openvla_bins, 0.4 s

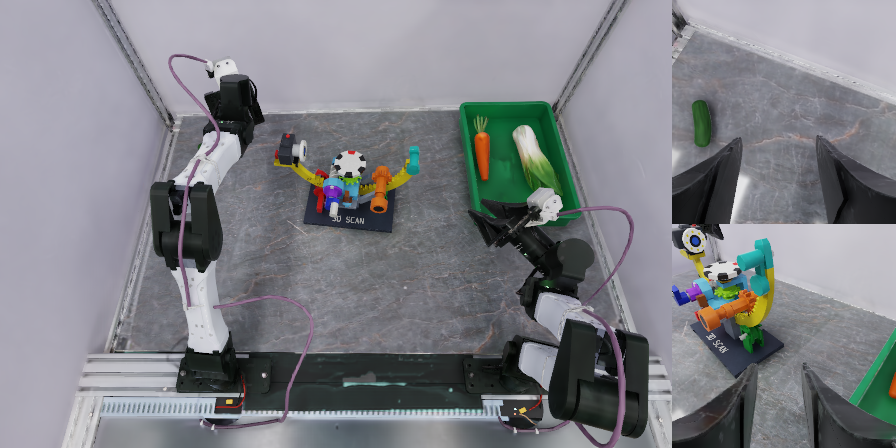R 293 -34 856, -64 -72 26, 77 -58 28, 33. L -245 -275 1053, -29 -52 80, 93 -36 10, 57. Camera 948, -4 -48 -88

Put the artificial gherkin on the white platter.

128 128 128 128 128 128 102 109 150 150 118 122 122 182
